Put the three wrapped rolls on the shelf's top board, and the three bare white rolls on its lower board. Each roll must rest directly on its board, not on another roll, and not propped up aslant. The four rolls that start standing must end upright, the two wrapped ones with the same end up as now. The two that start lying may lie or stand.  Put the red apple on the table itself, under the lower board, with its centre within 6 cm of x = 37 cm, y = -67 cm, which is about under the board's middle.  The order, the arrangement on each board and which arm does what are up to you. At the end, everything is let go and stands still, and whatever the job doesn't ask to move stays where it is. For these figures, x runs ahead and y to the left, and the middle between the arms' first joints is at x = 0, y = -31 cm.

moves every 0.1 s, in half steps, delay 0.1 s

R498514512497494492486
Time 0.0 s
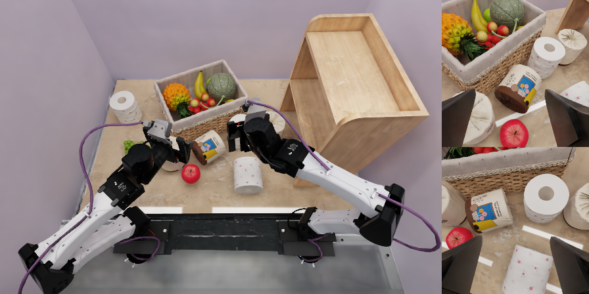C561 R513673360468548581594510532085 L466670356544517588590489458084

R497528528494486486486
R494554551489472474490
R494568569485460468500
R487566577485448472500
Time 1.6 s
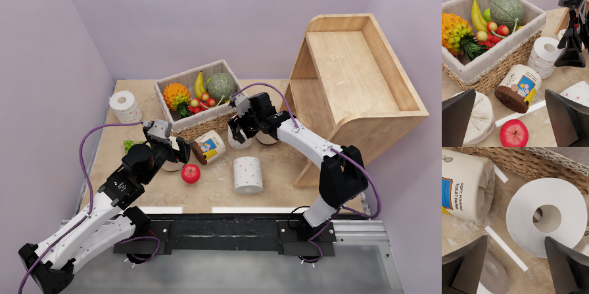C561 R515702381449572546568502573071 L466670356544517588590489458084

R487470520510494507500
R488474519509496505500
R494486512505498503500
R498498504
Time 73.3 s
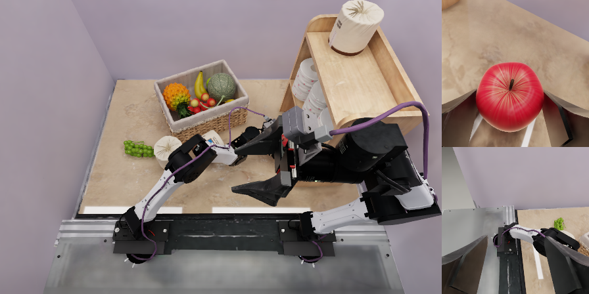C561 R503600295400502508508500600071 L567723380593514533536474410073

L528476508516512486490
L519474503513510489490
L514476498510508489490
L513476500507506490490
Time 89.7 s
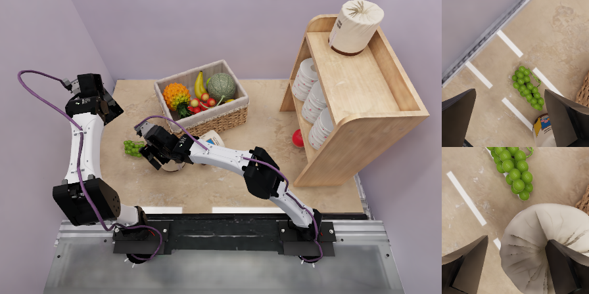C561 R436710360440569542558500582071 L392677378451572549570500571083

R502502501501500498460
R502502501500500500460
R502502501500502500460
R499502497498502499463
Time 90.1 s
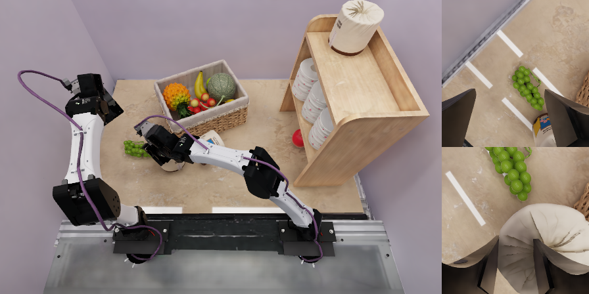C561 R436710361440569542557500582038 L392677378451572549570500571083

R499504497500502500464
R499502497500500500464
R501502498500500500464
hold
R501486498
R501466498
R506436485495504502490
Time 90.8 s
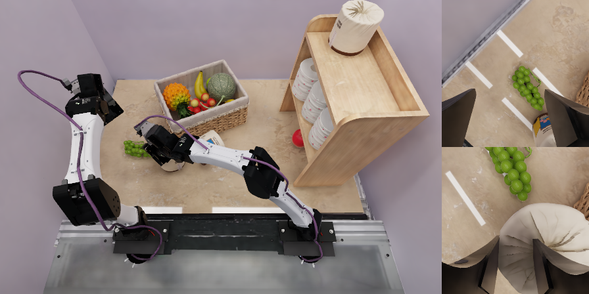C561 R436710361441569542557500582037 L392677378451572549570500571083

R509404473490508506490
R520366454483516516490
R531340437477522522490
R549314431480526526490
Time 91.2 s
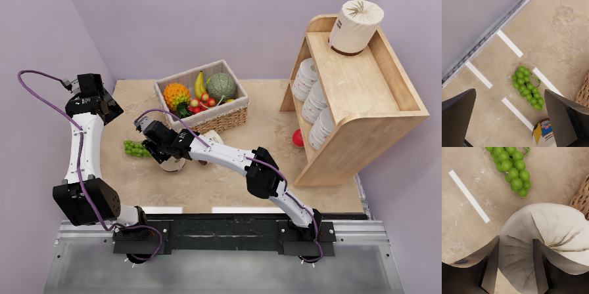C561 R438705359443572540562504579037 L392677378451572549570500571083

R561276435485530533490
R575254456499532538490
R588252478507536538490
R604274500518536530490
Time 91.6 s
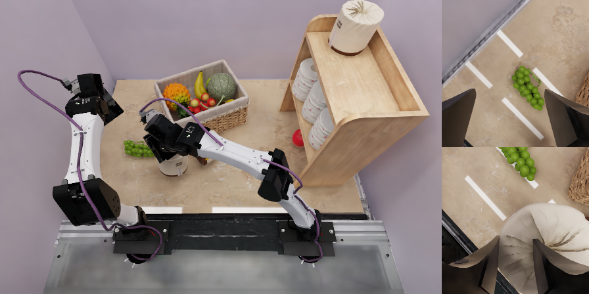C561 R445684351442571541570517570037 L392677378451572549570500571083

R612300511525536522490
R622320521532534517490
R631330530536534512490
R641330537542536511490
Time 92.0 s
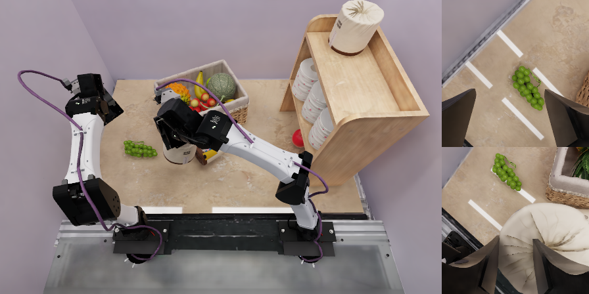C561 R458660352443561555578517561037 L392677378451572549570500571083

R645332542545536508490
R653338548548540503490
R658342553549542501490
R663342551552544500490
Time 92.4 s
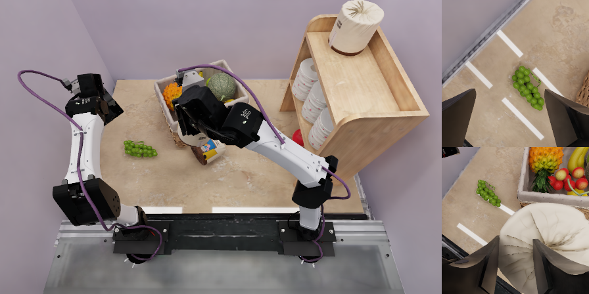C561 R473642357451549572585510551037 L392677378451572549570500571083

R667342546552546500490
R675342541552550500490
R677342538552552500490
R676344535549556501490
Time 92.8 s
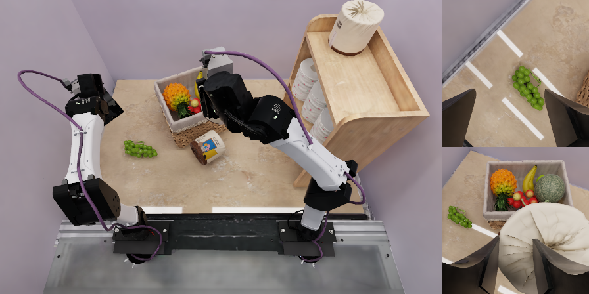C561 R493626364467535588593498536037 L392677378451572549570500571083

R678344530548560503490
R683348521546564506490
R688354512543566509490
R687362500539566511490
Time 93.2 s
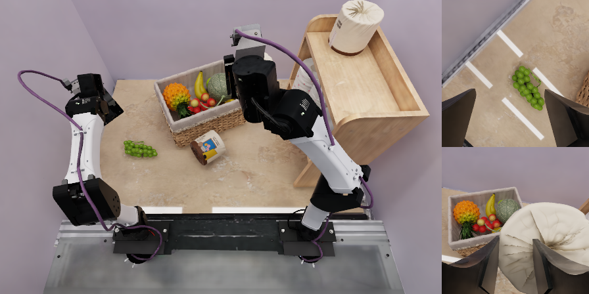C561 R513610371491517598599491511037 L392677378451572549570500571083

R683368491537566515490
R637400483528548512490
R592430478520532510490
R557454478511516508490
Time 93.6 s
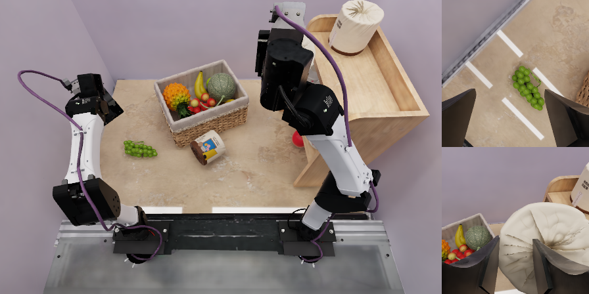C561 R533596374518503598598495483036 L392677378451572549570500571083

R537468481506508505490
R530474482505504503490
R527478483505504503490
R517490489
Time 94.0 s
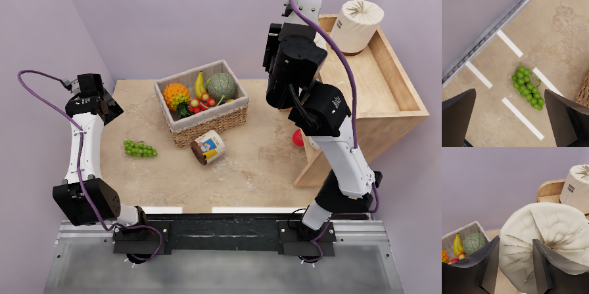C561 R537592372522500598598499478036 L392677378451572549570500571083

R511494492
R506494497
hold
hold
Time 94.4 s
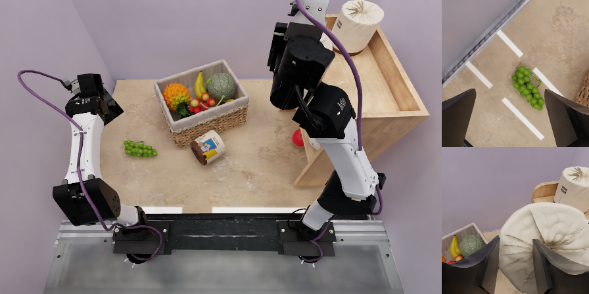C561 R539591371524499597597499476036 L392677378451572549570500571083

R496502500
R496502500
hold
hold
hold
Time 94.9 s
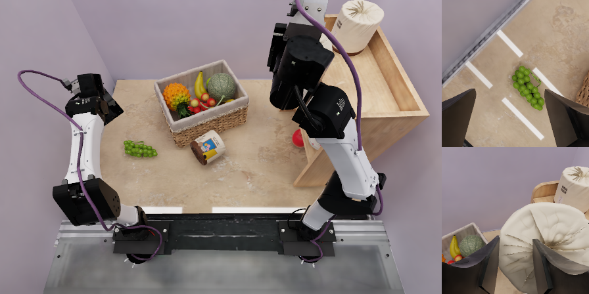C561 R539591371524499597597498476036 L392677378451572549570500571083

R522500505500502500490
R545500510500506500490
R566500512499510502490
R574500514499510502490
R570504514497508501490
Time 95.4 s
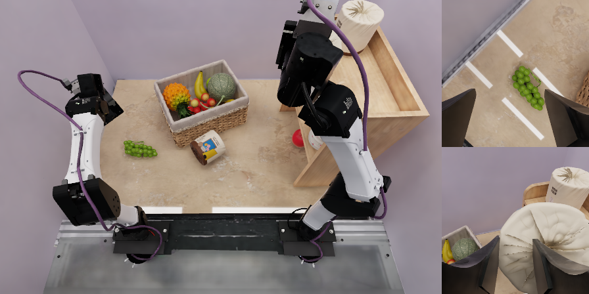C561 R546591373529499596596499471036 L392677378451572549570500571083

R564510515496504500490
R560514520496504500490
R556516522494504499490
R543522522491500500490
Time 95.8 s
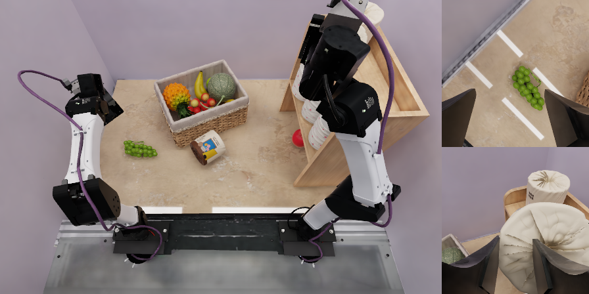C561 R560590374536499593593499464036 L392677378451572549570500571083

R532526521490498502490
R513530518488494505490
R502532517487494507490
R494530512489494508490
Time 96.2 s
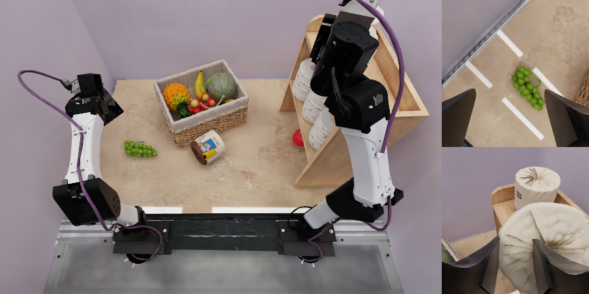C561 R567593377539503592592497461036 L392677378451572549570500571083

R491530513493496505490
R488528514494498503490
R491522513
R496504507
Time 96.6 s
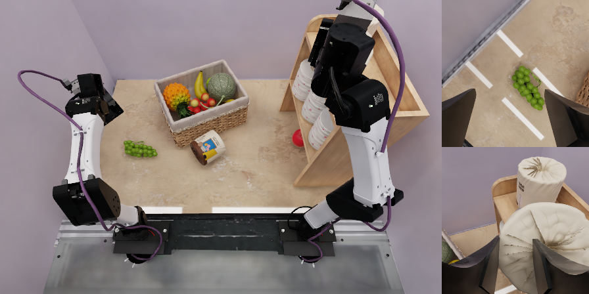C561 R566597377537507593593496464036 L392677378451572549570500571083

R497500505
R497500505
R497500505
R498500504
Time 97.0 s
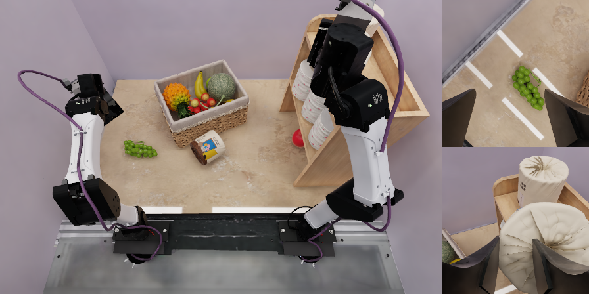C561 R566597378536507593593497464036 L392677378451572549570500571083

R498500504
R498500504
R498500504
R500500504
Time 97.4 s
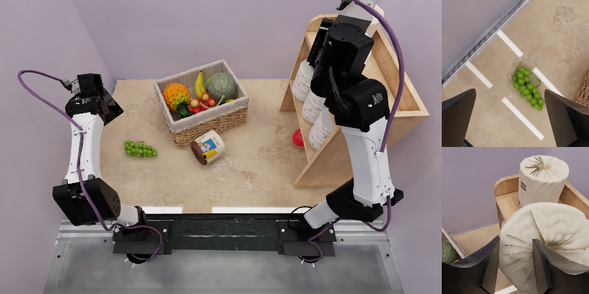C561 R566597378536507593593499464036 L392677378451572549570500571083

R500502504
hold
hold
hold
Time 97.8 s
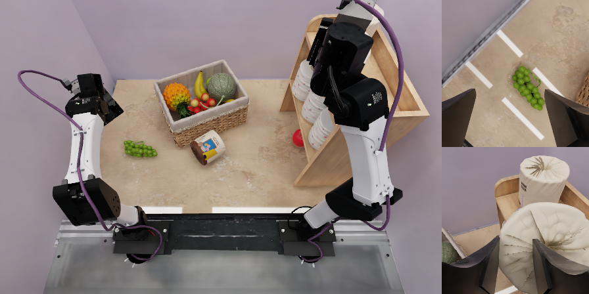C561 R566597378536507593593499463036 L392677378451572549570500571083

R495502502500498500535
R491502504500498500535
R493500514500500500533
R494500524
R502500539499500497500
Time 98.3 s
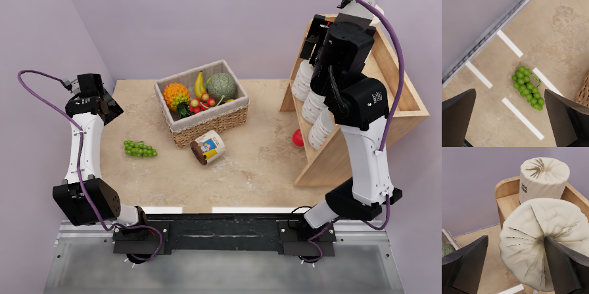C561 R565596379537506593593501463070 L392677378451572549570500571083

R509506548498498495500
R512510551498498495500
R510508550499496493500
R503500542499494493500
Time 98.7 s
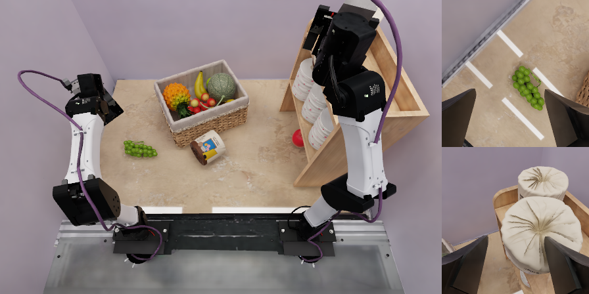C561 R569594384539504592592502461070 L392677378451572549570500571083

R498492535502494492500
R486472506507494490500
R478458477510496489500
R449454460510486485500
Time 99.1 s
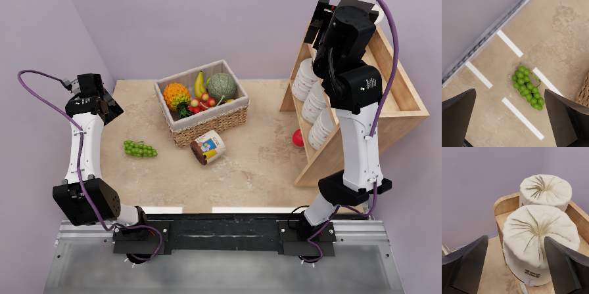C561 R569593389538501593593501462070 L392677378451572549570500571083

R424456451507478481500
R393484458496466473500
R376510465488462467500
R364544475479462462500
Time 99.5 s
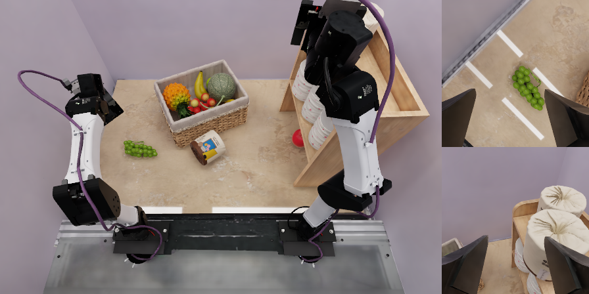C561 R555587384523495597597495477070 L392677378451572549570500571083

R361570482472464458500
R362600492465472455500
R362624501461476450500
R368638499460480447500
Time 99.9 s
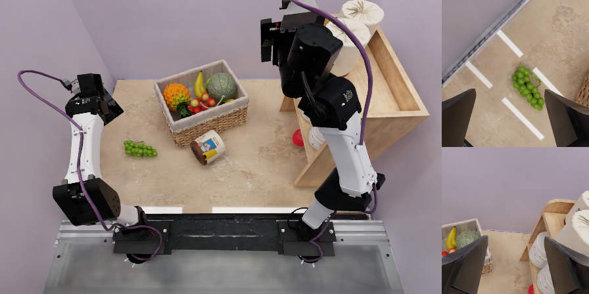C561 R533593379502501600598480498070 L392677378451572549570500571083

R378636491463484449500
R390634481467488451500
R394638479469490450500
R396646480470492449500
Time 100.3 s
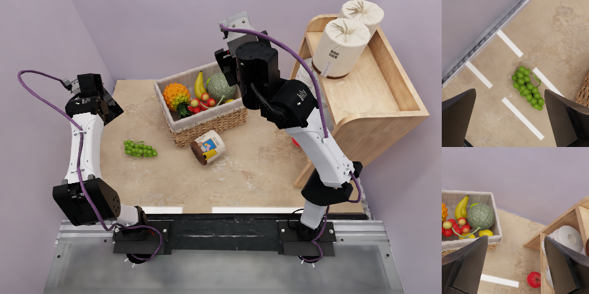C561 R513611378492517598591462514070 L392677378451572549570500571083

R397650478473494448500
R402652476477496450500
R407650472478496450500
R416650467483498451500
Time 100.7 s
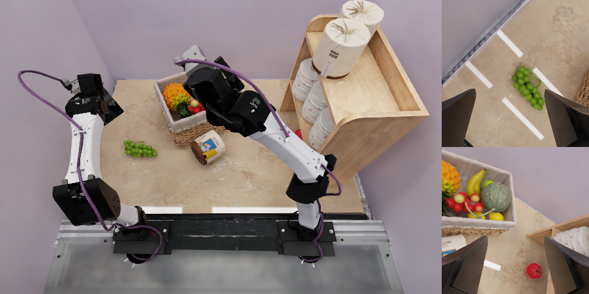C561 R494631376490531595580446526070 L392677378451572549570500571083

R418646467486498450500
R424646465490500450500
R428644465493500449500
R435642464498498447500
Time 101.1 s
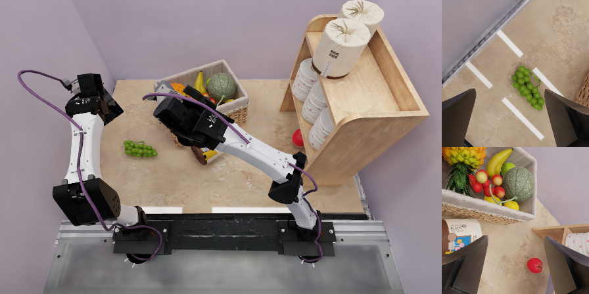C561 R479654372493541591565432535070 L392677378451572549570500571083

R442634463502498449500
R451630463506496445500
R455636465509496439500
R462646469510494429500
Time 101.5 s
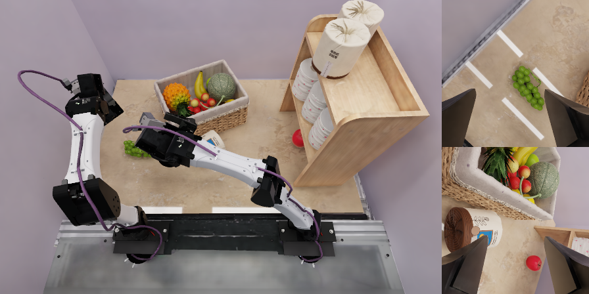C561 R467676367498544590547421540070 L392677378451572549570500571083

R471650474512492421500
R486634479514490417500
R499612484516488413500
R508586489516488418500
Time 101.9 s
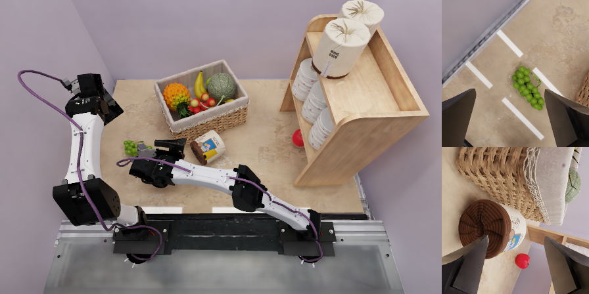C561 R461703363508543590514410542070 L392677378451572549570500571083

R514576491516488418500
R514546491514492438500
R512516490514494455500
R510486489514496473500
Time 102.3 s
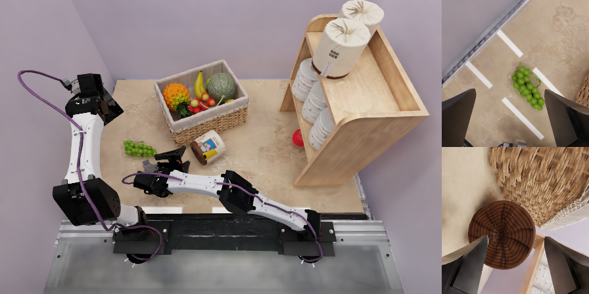C561 R462718364515538591484410540070 L392677378451572549570500571083

R506472488514498482500
R506476488513498484500
R509476487510498485500
R508480489509498487500
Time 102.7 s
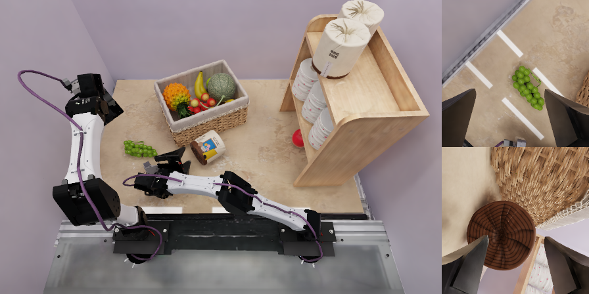C561 R462717364516535592480409537070 L392677378451572549570500571083

R509486491506500488500
R508486497504500493500
R505484503
R503490504
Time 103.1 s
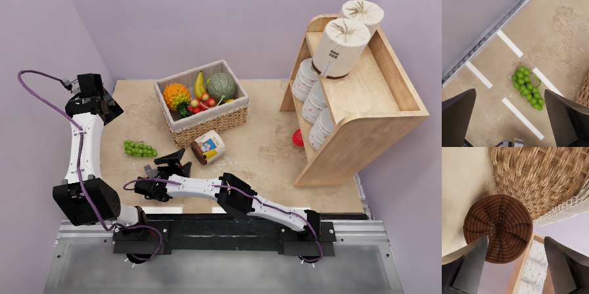C561 R463716362517531594474410534070 L392677378451572549570500571083

R501492503
R501492503
R501490503
R501490503
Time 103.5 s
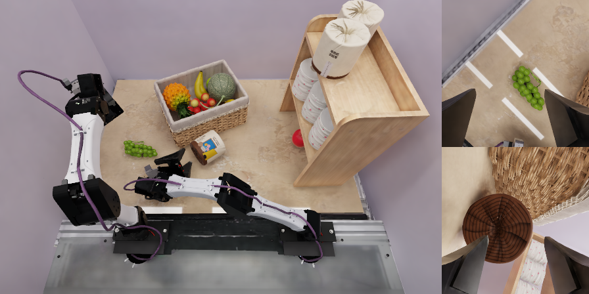C561 R463716362517530594474410534070 L392677378451572549570500571083

R501492503
R501496503
R501504503
R499510502
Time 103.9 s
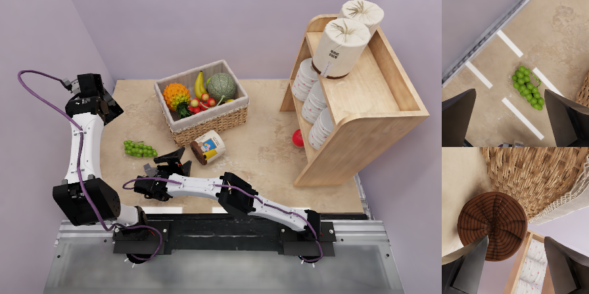C561 R463714362517530594475409534070 L392677378451572549570500571083

R500510500
R498508499
R498508499
R497508501
R499508502
R503508506489498494500
R509510509479494489500
R523518521470490480500
R536520535466490475500
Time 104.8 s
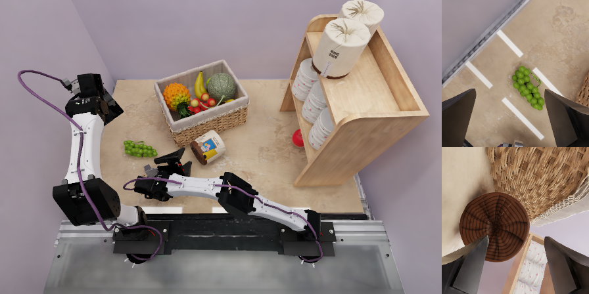C561 R464716362517533593471412537070 L392677378451572549570500571083

R537512551473492486500
R529506558483494498500
R519508550492496503500
R511510544495496504500
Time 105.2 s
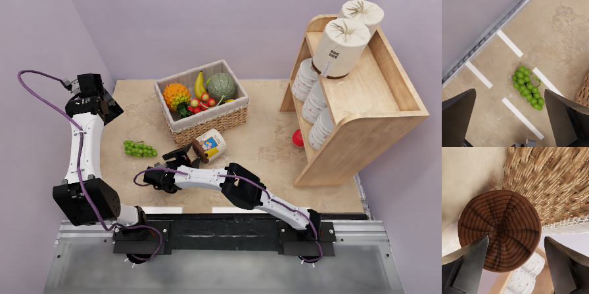C561 R471718368519542589461420546070 L392677378451572549570500571083

R507510539497496505500
R509510534
R505504525
R502500517
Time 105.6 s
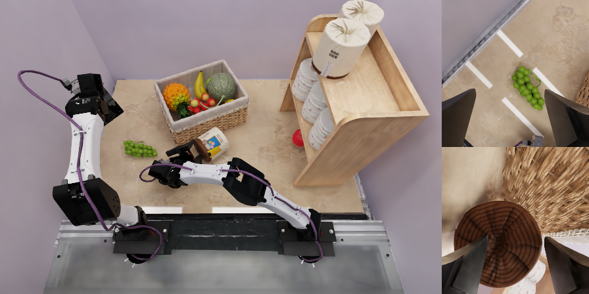C561 R473720373517543589461420546070 L392677378451572549570500571083

R499500511
R502500505
R500498504
R500498504
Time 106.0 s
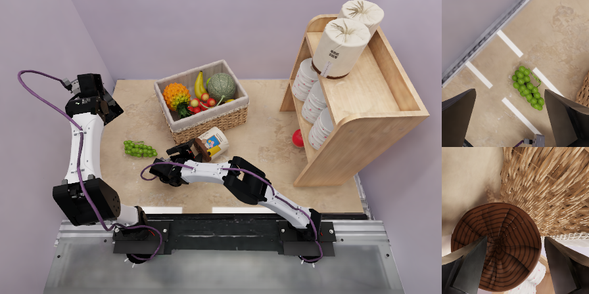C561 R473720375517543589461420546070 L392677378451572549570500571083

R501498503
R501496503
hold
hold
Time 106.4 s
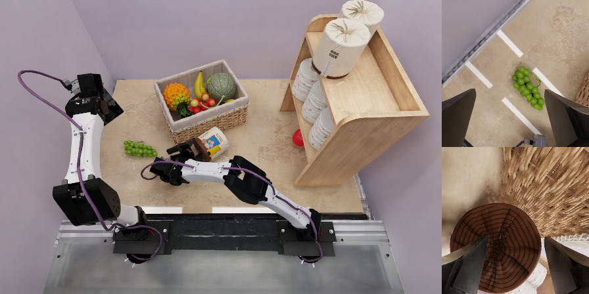C561 R473720375516544588462420547070 L392677378451572549570500571083

hold
hold
hold
R500500500501500498460
R500500500501500498460
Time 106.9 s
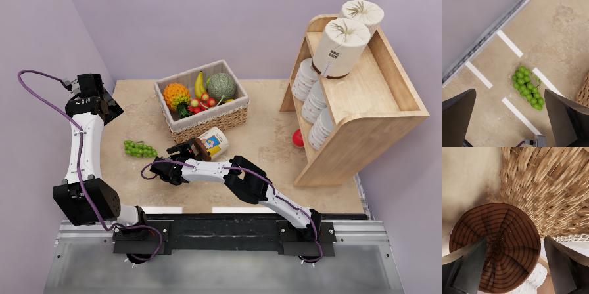C561 R473720375516544588462420547064 L392677378451572549570500571083

R500500500501500498460
R504520497496500495465
R504520497496500495468
R504520497496500495469
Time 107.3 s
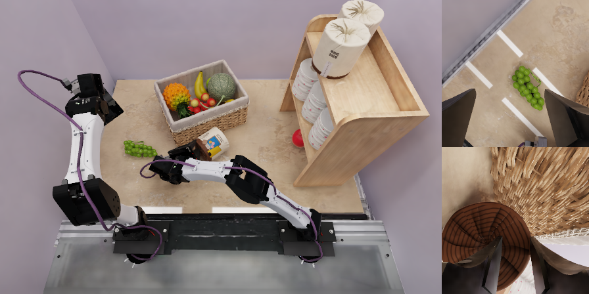C561 R473718376515543589463419546033 L392677378451572549570500571083

R504518497497500496469
R504518497
R504500497
R502484496
R502464496
R499446497
R501422498
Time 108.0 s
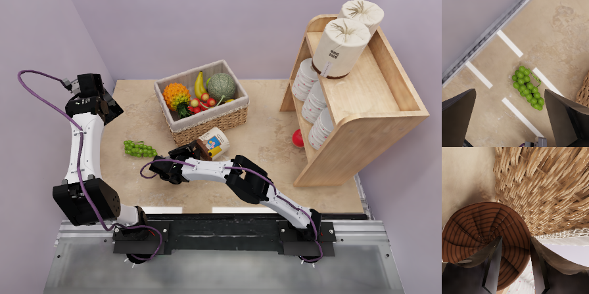C561 R473718375516545588461421548033 L392677378451572549570500571083

R501396498507504504490
R520358488511508508490
R539324477518512514490
R561302469519516524490
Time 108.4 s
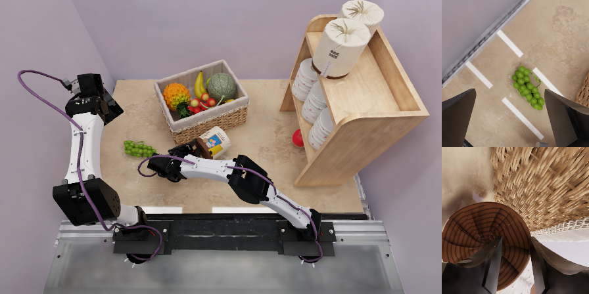C561 R475713374518548586461424552033 L392677378451572549570500571083

R572278465524518533490
R578270462529520544490
R582278459531520550490
R587290458532520555490
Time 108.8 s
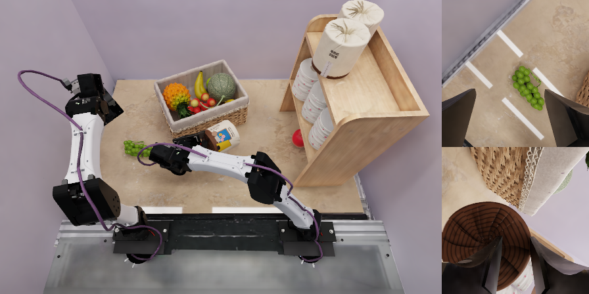C561 R484690370519549585478418552033 L392677378451572549570500571083

R590302457531522557490
R596310458534522560490
R598316459535524563490
R602316460538524569490
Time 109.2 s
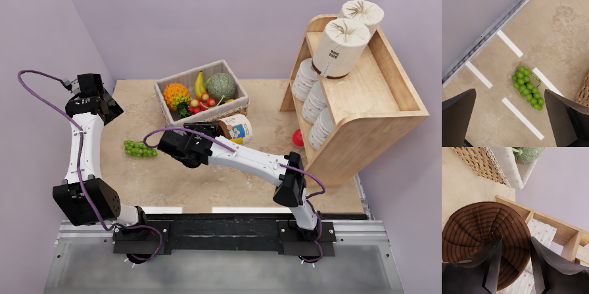C561 R495667364514547587506412547033 L392677378451572549570500571083

R606314461541524573490
R608312461543524578490
R612314462543526581490
R614320462543526581490
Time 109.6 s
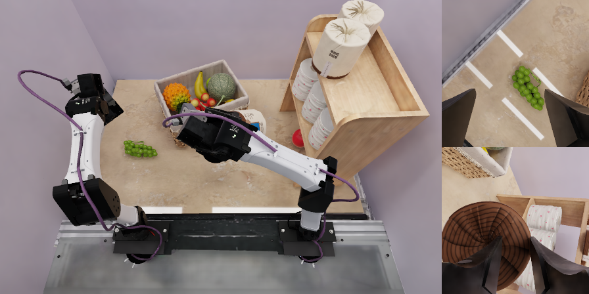C561 R508646359508542590539415537033 L392677378451572549570500571083

R616330463543526581490
R619342463542526580490
R621346462543528583490
R627350460542528585490
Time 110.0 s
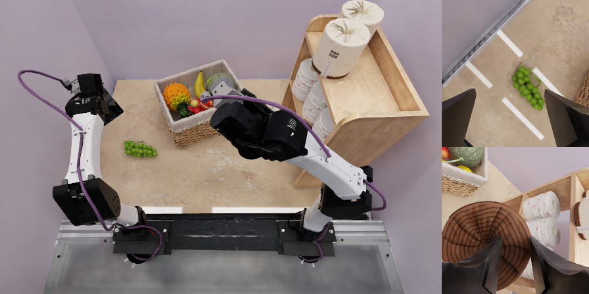C561 R523626354502532595570432522033 L392677378451572549570500571083

R631356460541528587490
R641364458539528586490
R648370458538528587490
R650380459535528584490
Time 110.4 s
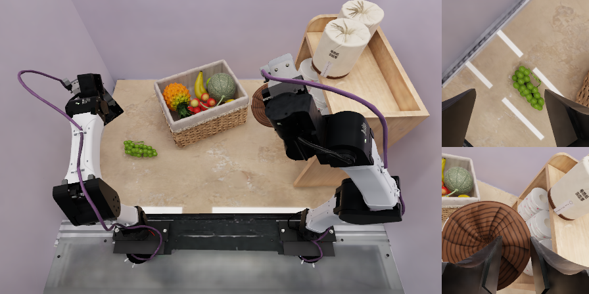C561 R540608348501519598591460507033 L392677378451572549570500571083

R651390461533528580490
R608418475524524562490
R562446485518518543490
R522470496511512526490
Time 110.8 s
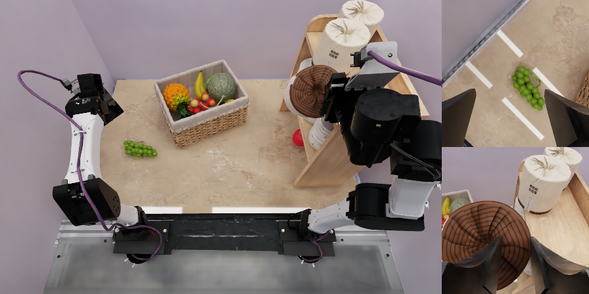C561 R560595342506508600599490495033 L392677378451572549570500571083

R499482502508508515490
R494480503506506514490
R497478501506504514490
R503480499506504514490
